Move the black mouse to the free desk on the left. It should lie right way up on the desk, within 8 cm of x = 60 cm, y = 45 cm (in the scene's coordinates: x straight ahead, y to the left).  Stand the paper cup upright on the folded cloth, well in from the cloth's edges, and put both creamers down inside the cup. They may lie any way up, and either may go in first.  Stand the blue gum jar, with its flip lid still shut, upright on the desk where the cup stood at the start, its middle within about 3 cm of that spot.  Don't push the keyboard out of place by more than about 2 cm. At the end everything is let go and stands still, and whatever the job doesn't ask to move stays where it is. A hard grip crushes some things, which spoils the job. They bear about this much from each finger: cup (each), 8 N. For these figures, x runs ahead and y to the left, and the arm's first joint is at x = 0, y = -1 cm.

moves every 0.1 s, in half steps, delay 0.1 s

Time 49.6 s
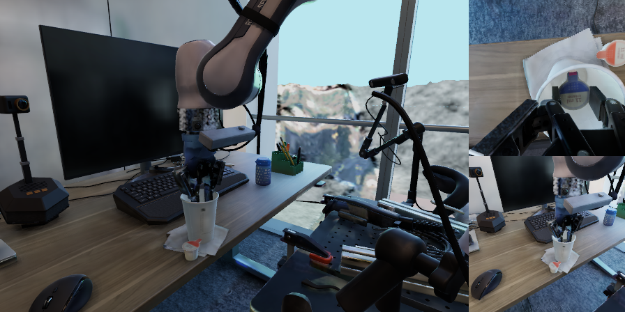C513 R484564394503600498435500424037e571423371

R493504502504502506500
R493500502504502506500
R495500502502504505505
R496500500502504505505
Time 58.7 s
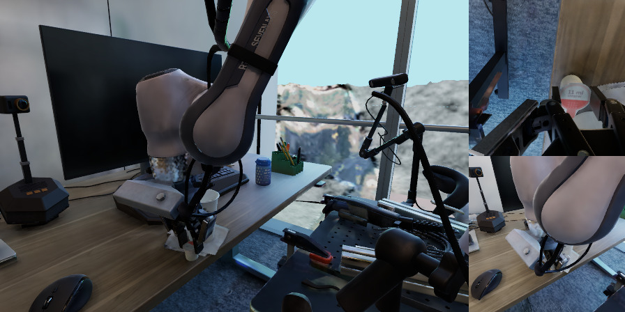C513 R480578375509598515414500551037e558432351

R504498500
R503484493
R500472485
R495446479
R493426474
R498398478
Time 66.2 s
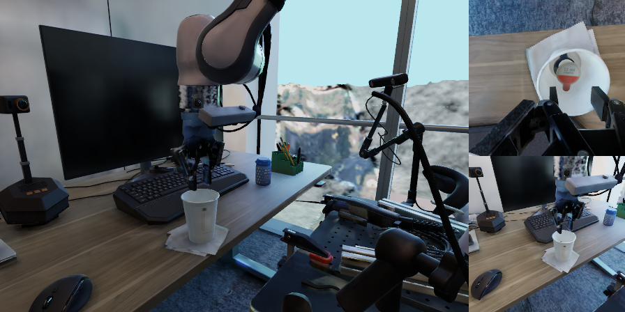C513 R483547395499600501435500424045e577416366

R506444490498502499540
R506472490497502497534
R507488488497502497525
R507492488497502497516
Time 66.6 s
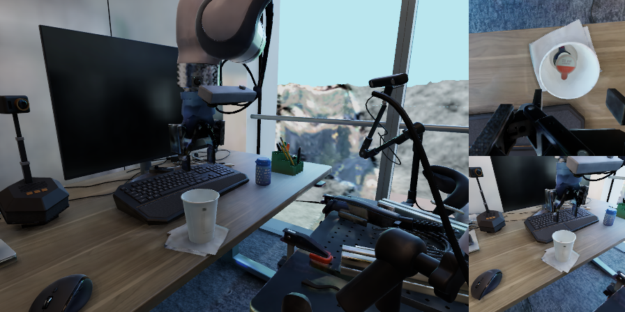C513 R483541396499600501435500424081e581414365

R506492490497502497507
R504492489
R504492491
R502492494
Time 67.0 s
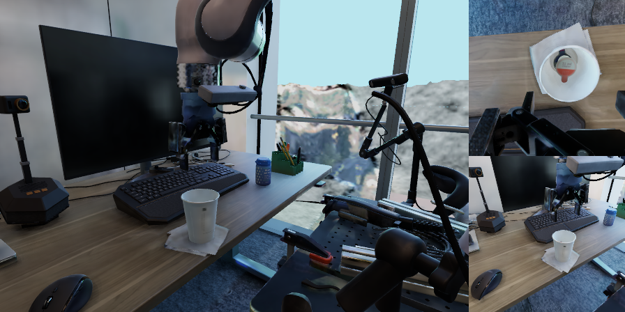C513 R484541395501600501435501424088e581413364

R501494496
R503494499
R503496499
hold
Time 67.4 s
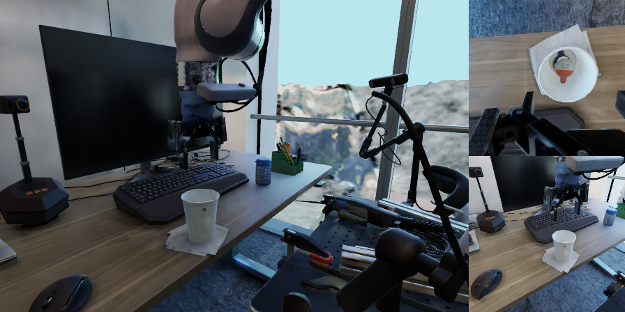C513 R484540394501600501434501425088e581413364

hold
hold
hold
hold
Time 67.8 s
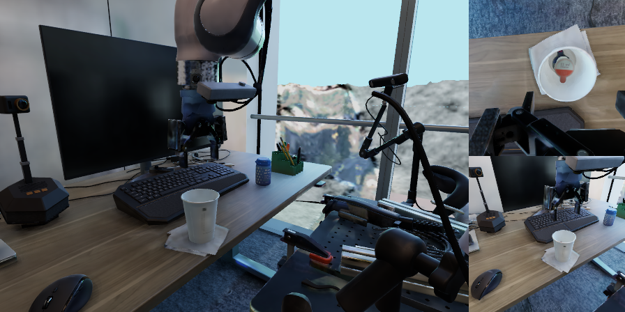C513 R484540394501600500434501425088e582413364

hold
hold
hold
hold
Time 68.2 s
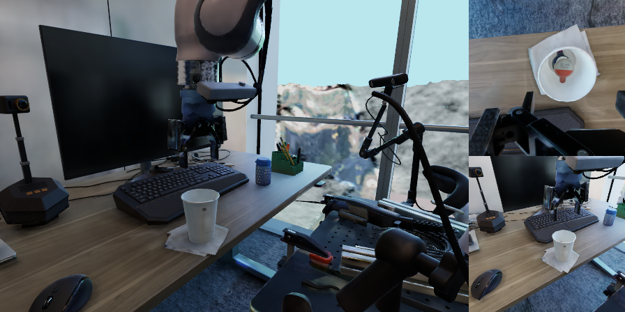C513 R484540394501600500434500425088e582413364

hold
hold
hold
hold
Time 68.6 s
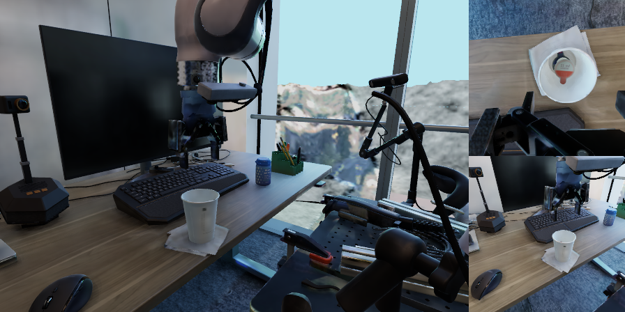C513 R484540394501600500434501425088e582413364

hold
hold
hold
hold
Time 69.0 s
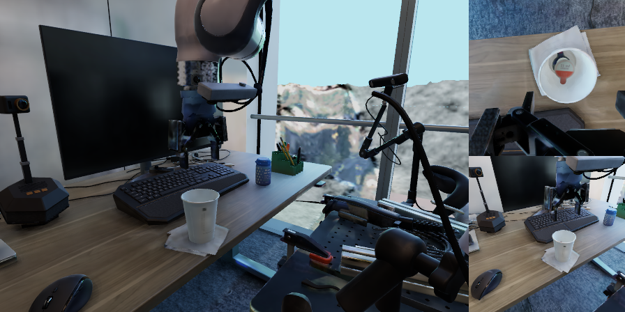C513 R484540394501600500434501425088e582413364

done
